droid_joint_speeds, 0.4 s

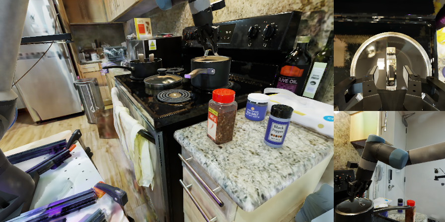R joints -176 -61 72 -123 -91 1, 764 179 156, 37 1 -93, 4 -100 1, 45. Camera 275 -385 213, 38 82 -43, 89 -44 -6

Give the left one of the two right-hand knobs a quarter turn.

[0.00, 0.00, -0.01, 0.02, 0.01, 0.00, 0.47]
